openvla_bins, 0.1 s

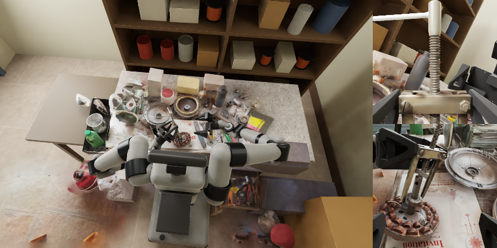R 58 11 1168, -95 6 30, 10 -87 48, 89. L -73 7 1169, 68 -73 0, 49 46 -74, 64. Camera 1178, 2 -48 -88

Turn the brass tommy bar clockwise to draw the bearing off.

128 128 128 128 128 128 255 129 128 127 128 128 128 65
